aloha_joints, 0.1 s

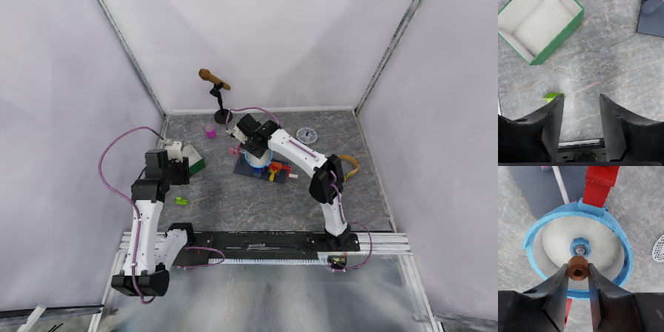R joints 45 118 114 -61 10 -15, 349 3 175, 40 19 -90, 80 -54 25, 23. L joints 1 46 58 -56 4 4, 216 296 236, 71 -6 -70, -9 -100 0, 39. Camera -173 0 971, 50 5 -87, 1 -100 -5
[0.014, 0.801, 1.010, -0.980, 0.072, 0.077, 0.46, 0.794, 2.058, 1.990, -1.068, 0.172, -0.262, 0.27]

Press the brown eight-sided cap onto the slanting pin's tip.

[0.014, 0.801, 1.010, -0.980, 0.072, 0.077, 0.48, 0.786, 2.062, 2.000, -1.054, 0.158, -0.275, 0.00]
